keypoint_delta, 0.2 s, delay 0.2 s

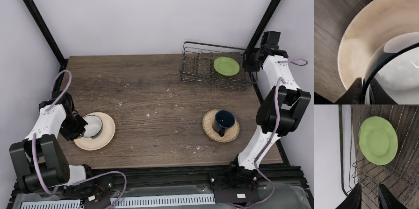R 427 656 674, -2 73 68, 1 68 -73, 17. L -333 789 342, 2 100 2, 67 -3 75, 7. Camera 860, 1 84 54, 100 -1 0

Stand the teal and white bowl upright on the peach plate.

R500501500500496503500502496 L502511498502499500511500511
